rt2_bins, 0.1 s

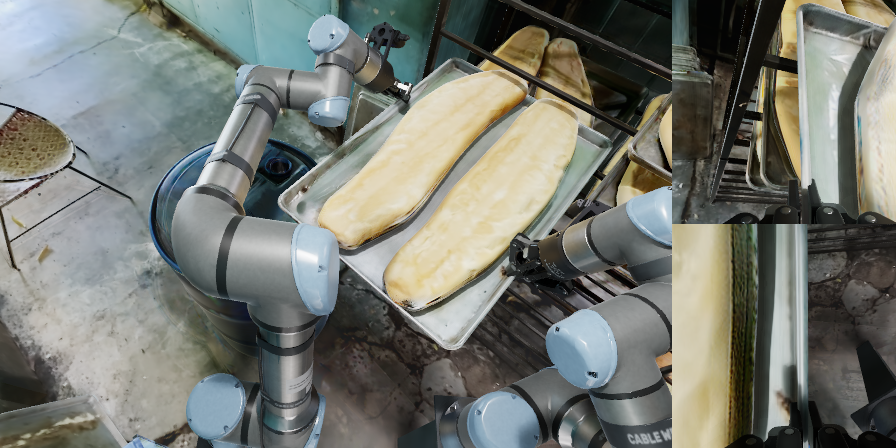R 243 -278 365, 18 21 -96, -61 -74 -27, 8. L 704 -80 366, 32 -60 -73, -60 -73 33, 8. Camera -97 45 1063, 52 2 -85, 6 -100 1

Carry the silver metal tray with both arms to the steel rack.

0 131 125 128 132 125 128 255 132 125 128 128 128 128 254
